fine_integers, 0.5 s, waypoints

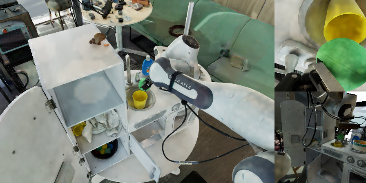R 572 -194 107, 45 19 -87, -40 92 -1, 55. Camera 84 221 780, 53 -40 -75, -60 -80 0
57221,-19426,10750,-5352,25811,1288,5509

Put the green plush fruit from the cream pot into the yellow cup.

56742,-18216,8779,-5272,25748,1380,1536
